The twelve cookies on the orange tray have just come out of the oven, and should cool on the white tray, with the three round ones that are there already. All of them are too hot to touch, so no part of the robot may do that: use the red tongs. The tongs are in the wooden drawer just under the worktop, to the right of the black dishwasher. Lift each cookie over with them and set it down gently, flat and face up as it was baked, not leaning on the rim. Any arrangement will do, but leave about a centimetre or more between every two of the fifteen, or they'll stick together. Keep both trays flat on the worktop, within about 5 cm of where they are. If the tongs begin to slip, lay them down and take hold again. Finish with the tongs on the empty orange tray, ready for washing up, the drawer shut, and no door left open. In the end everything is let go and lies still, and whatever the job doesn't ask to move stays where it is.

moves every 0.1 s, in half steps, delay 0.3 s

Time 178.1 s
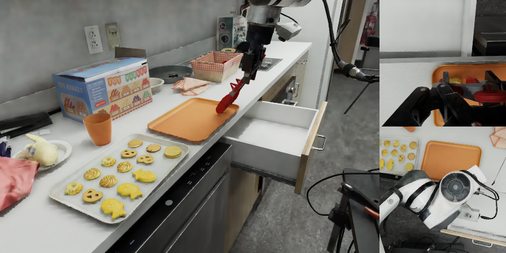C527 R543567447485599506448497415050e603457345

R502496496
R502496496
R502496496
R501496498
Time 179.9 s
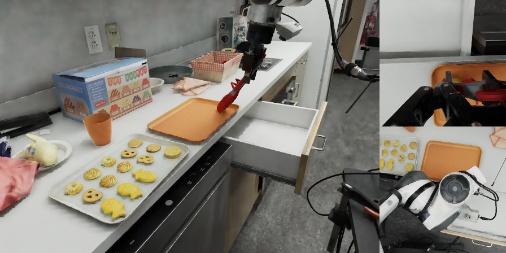C527 R543566447484599506447497415043e604456345

R438446387498494499500
R418468350498494499500
R411486325498492499500
R415496322498494499500
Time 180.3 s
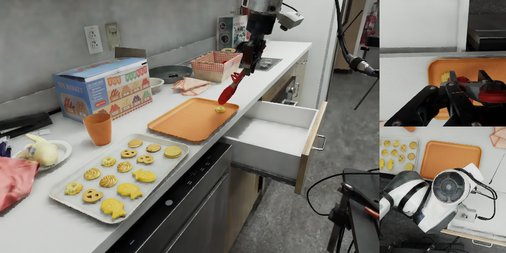C527 R541558443484598506448497415034e609454342

R418496328500494500500
R420496334502494501500
R421496338
R420496340502496501500
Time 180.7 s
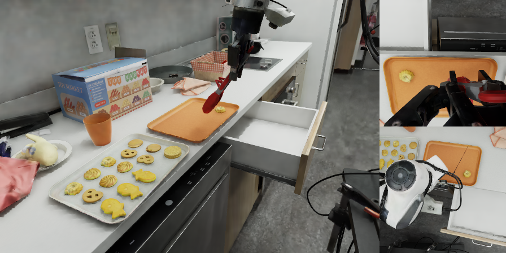C527 R526555418484599504452496413034e614452335

R419498342502494501500
R418502348
R421506353502496501500
R441528395502496501500
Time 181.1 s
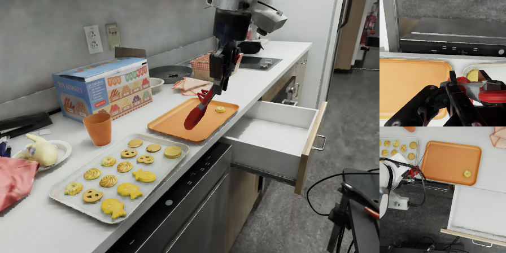C527 R512555392484599503455496411034e618450330

R461550435
R481558479
R490558502
R491550509
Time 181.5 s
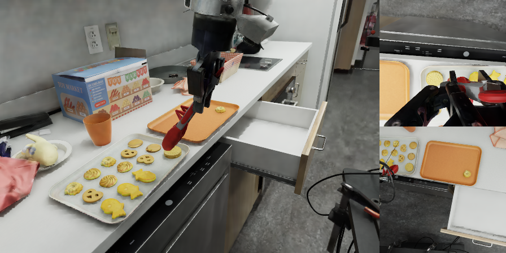C527 R501556369483599503458495409034e616450327

R490542509
R490528509
R490518507
R492510508
